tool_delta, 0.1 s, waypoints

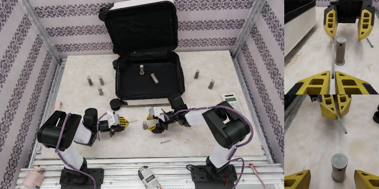R -2 914 406, -89 45 -7, -6 5 100, 50. L -117 906 407, 94 23 23, 23 1 -97, 3. Camera 977, -4 84 54, 100 4 0

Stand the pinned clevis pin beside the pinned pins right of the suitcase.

R500510511495500499501 L494506506499500498497
